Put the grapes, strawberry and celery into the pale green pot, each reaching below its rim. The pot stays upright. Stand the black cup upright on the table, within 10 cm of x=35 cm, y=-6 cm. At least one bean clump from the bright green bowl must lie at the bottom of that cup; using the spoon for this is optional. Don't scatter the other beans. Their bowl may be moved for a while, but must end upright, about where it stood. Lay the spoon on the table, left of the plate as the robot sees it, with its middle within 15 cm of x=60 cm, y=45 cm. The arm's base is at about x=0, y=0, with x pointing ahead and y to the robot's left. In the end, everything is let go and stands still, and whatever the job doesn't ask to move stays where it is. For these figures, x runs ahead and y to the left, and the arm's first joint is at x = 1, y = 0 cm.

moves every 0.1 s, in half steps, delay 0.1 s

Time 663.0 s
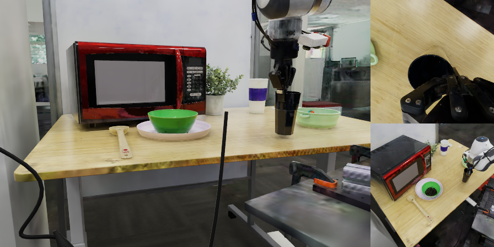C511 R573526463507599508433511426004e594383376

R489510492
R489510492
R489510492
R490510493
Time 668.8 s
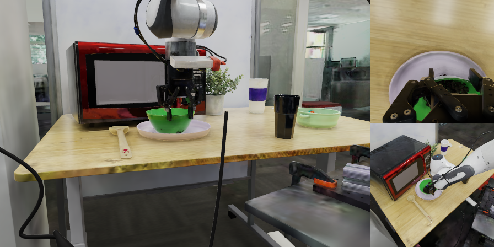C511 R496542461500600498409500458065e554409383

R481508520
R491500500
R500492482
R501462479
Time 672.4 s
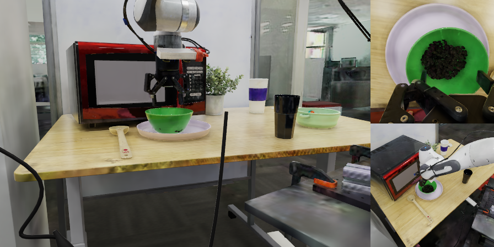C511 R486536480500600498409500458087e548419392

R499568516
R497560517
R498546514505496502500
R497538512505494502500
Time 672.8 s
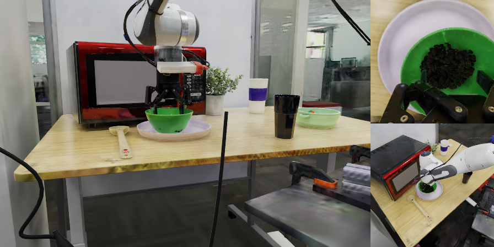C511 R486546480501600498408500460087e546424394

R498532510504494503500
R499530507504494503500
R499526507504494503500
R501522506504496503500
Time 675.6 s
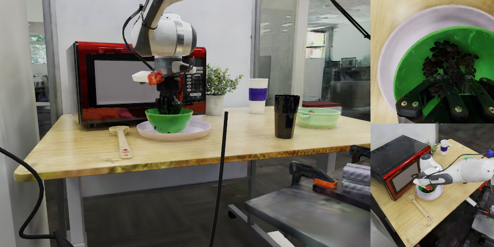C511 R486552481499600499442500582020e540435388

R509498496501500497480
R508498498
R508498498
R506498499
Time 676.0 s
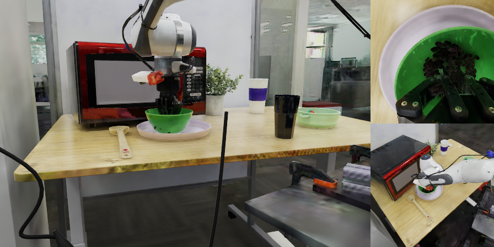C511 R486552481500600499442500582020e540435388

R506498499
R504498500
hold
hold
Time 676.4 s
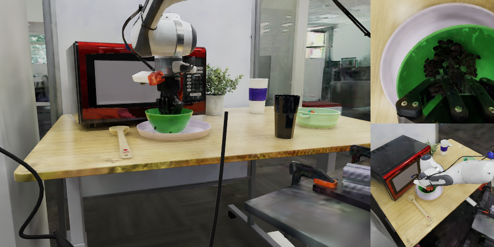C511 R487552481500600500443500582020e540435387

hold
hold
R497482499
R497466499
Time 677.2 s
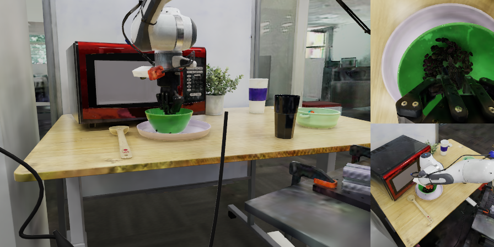C511 R487547482500600501443499582020e540434386

R504416489
R506426489
R508452488
R510472489
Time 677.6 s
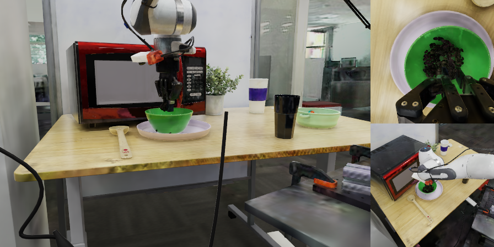C511 R486536482499600501442499582020e542429384

R510488489
R509494491
R507494492
R506492493
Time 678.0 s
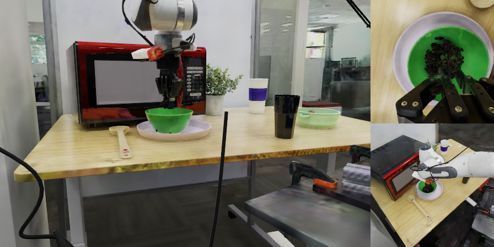C511 R486535482499600500443499582020e543427384

R504492494
R501492493
R499496494
R498498496
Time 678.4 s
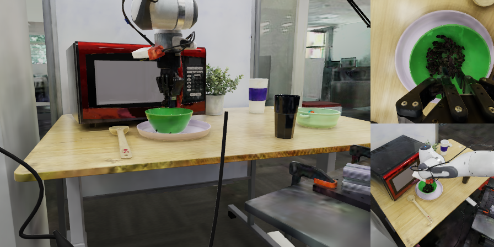C511 R487534481501600500442500582020e543426384

hold
R498504501
R499504503
R498504505
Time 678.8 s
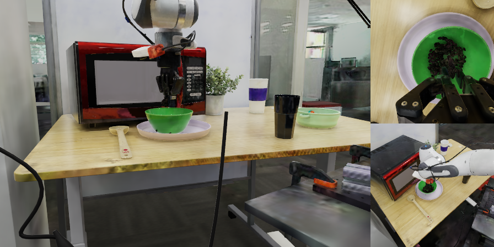C511 R487533480500600499442501582020e544425384

R499502507
R499502507
R499502507
R498502505
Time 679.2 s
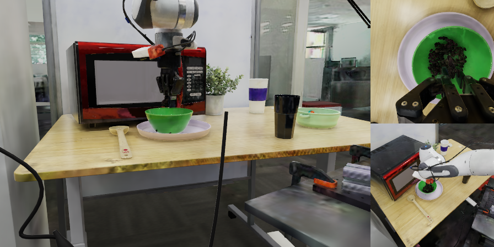C511 R487534480500600499443501582020e544425384

R495500504
R495500504
R495500503
R495500504
R497500504
R497502504
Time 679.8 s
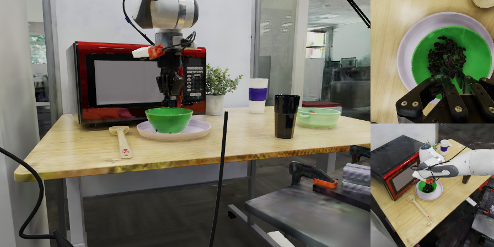C511 R487534481500600499443501582020e544425384

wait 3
R503474501
R504444500
R527406496
R551374487
R575386472
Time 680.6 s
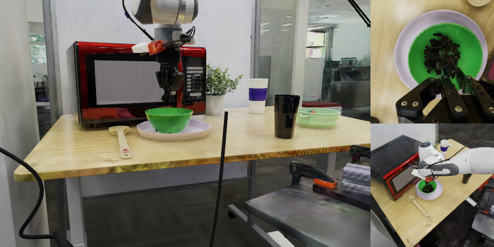C511 R487528484501600503442498581020e545423384

R595414458492504502490
R607450450490502502490
R615474449491500500490
R616490450494498501490
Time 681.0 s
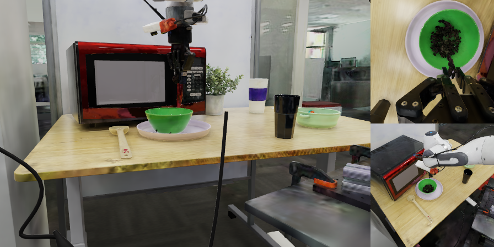C511 R498514483501600503444498583020e551414379

R614496456
R612500457
R610500457495496503490
R611500459495496503490
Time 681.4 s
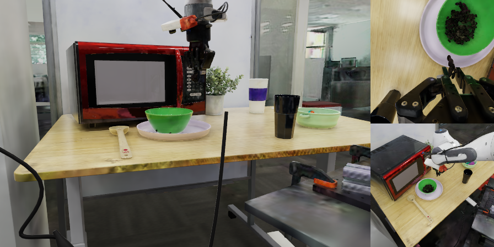C511 R513513480502600502444499583020e556408375

R609500460495496504490e550456466
R608500461495498504490
R607502459495498504490
R605504460495498504490
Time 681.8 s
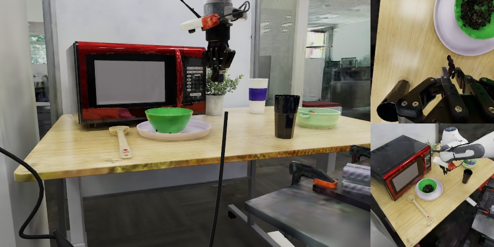C511 R528513478502600502444500583020e561403371

R603504461495496504490
R604506463497496504490
R604506463497496504490
R604506463497496504490
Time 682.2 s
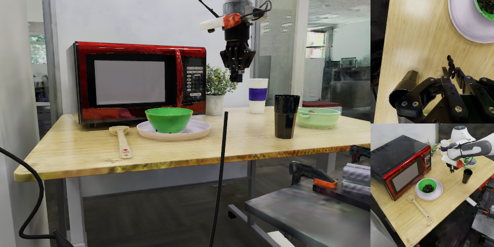C511 R542513476502600501444500583020e565400367

R604506463497496504490
R604506463497498504490
R602506463498498505490
R596508464498498505490e539476480
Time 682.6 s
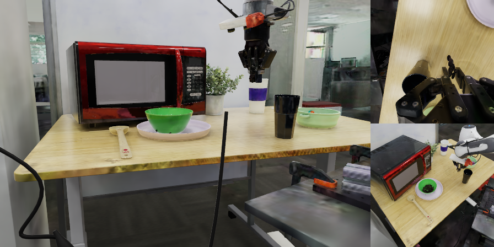C511 R556513473502600501444500583020e569397364

R586508467498496505490
R573508468497496504490
R559508470497496504490
R549508473
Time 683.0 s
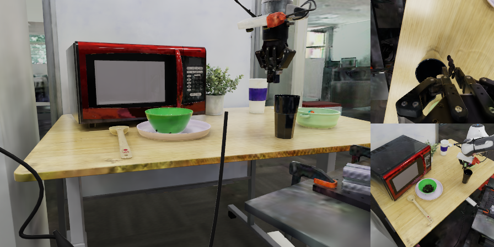C511 R568513471501600501444500583020e572396363

R539506475
R534506478
R529504478
R527504478
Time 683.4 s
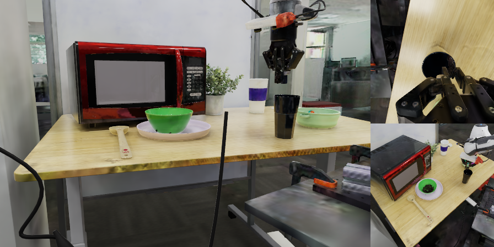C511 R573513470501600501444500583020e573395362

R528504480
R530504479
R528504480
R522504481
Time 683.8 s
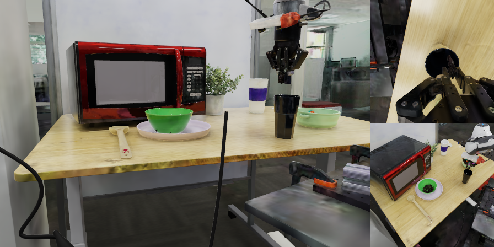C511 R576513470501600501444500583020e573395362

R516504482
R511504482
R511504482
R511504482
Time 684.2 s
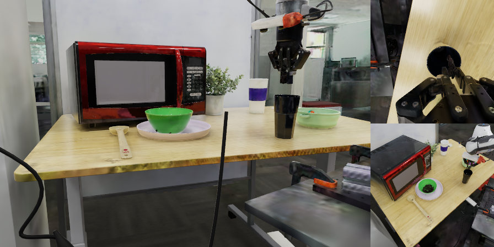C511 R577514470500600501444500583020e573395362

R510504484
R506502489
R502500495
hold
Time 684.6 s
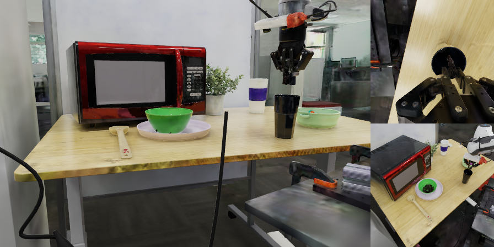C511 R578514468500600500443500582020e575394361

hold
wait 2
R502516508
R502532514
R501546513
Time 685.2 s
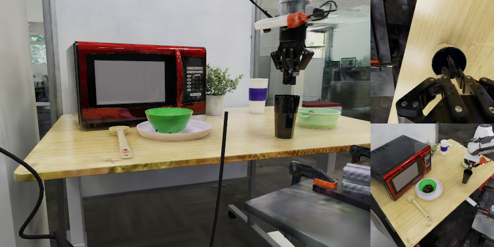C511 R579514468500600501442499582020e575394361

R499558507
R495558504
R492554502496502506490
R489546501496502506490
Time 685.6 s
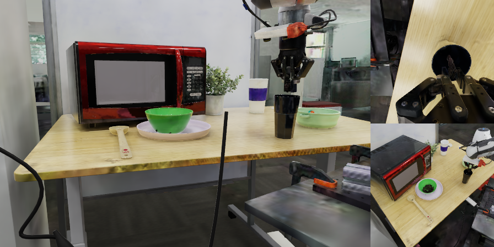C511 R580520469503600501442500582020e574393366

R489540501496502506490
R487534501498502505490
R487532501498502505490
R487528501499502507490
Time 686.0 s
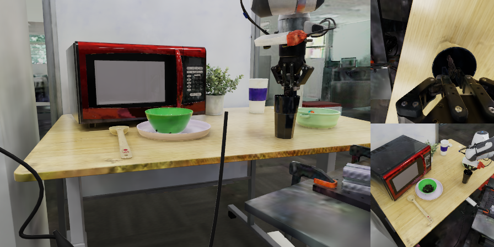C511 R580525469503600501442501582020e575392371

R489524501499502507490
R489522501498502505490
R489520501498502505490
R489518501
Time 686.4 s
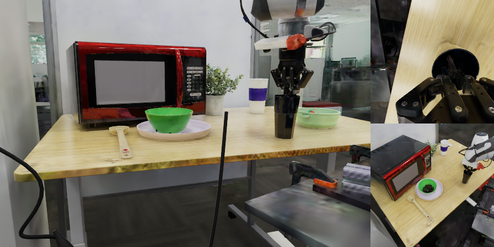C511 R580528468502600501442501582020e575391374

R489514501
R487514501498502505490
R487512501498502505514
R488510503498502505512
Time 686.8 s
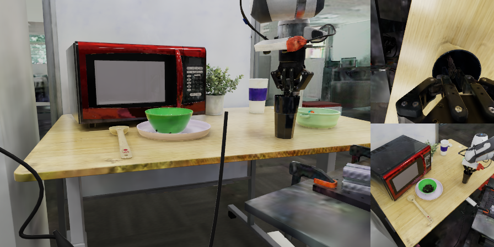C511 R580529468502600500442501582020e575391375

R488508503501502506512
R488508503501502506505
R490506502
R494504501
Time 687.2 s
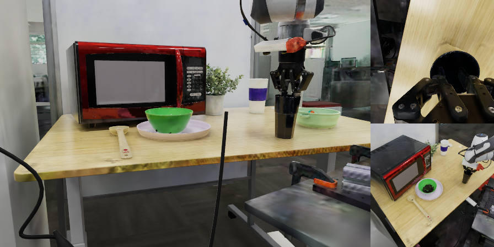C511 R580529468501600501443500582031e575391376

R495502503
R495500503
R496498502
hold
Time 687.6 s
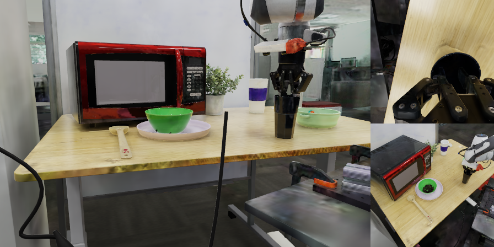C511 R579530468500600500443500582030e576390377

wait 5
R499484498
R496468495
R495452494
R497440493
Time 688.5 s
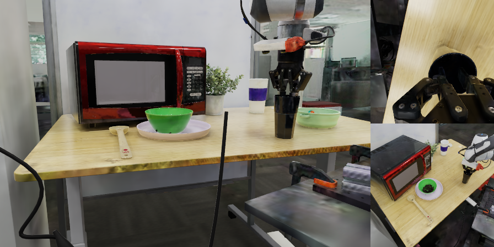C511 R578528469498600501443498582030e577390376

R501432493
R506428493499500494500
R510426493498500492500
R513426490498500492500
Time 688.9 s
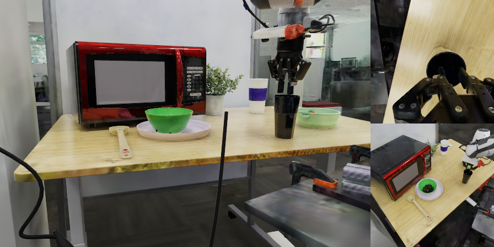C511 R576520469496600501442497582030e576392368

R514426491498502492500
R515426493498502492500
R516430506497504493540
R517434517497504493540
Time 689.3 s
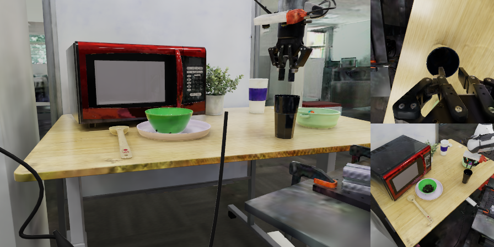C511 R577510470497600501441497581032e575394361

R517446523497504495540
R519456526496506495540
R520472515496506495537
R518482505493506494528
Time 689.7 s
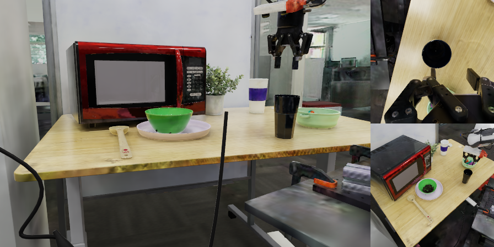C511 R577503474498600503441496581063e575394360

R514490498493504494520
R512494492494504496511
R510496493494504496500
R512496492494504496500
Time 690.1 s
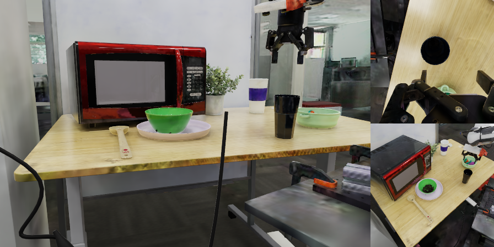C511 R578502475498600502441497581087e574394361

R508496494494504496500
R505496497
hold
hold
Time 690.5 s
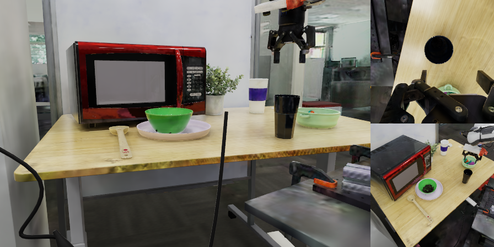C511 R579501474500600500442500582087e574394361

hold
hold
hold
hold
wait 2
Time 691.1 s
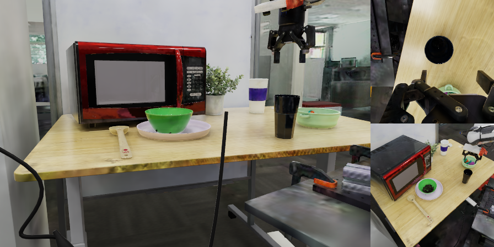C511 R579501474500600499443501582087e574394362

hold
hold
hold
hold
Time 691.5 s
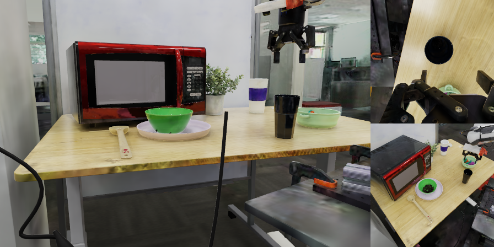C511 R579501474500600499443501582087e574394362

hold
hold
hold
hold
